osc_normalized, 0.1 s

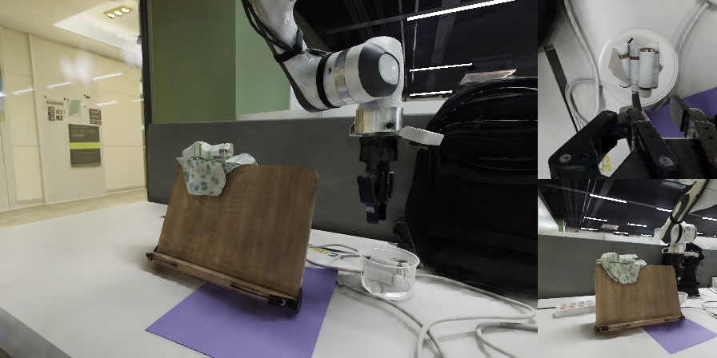R 671 -283 156, -2 -5 -100, -96 28 0, 38. Camera 85 -328 298, 88 45 -12, 46 -89 2

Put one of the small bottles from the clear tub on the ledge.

[-0.001, 0.001, 0.005, 0.000, 0.000, 0.000, 0.14]
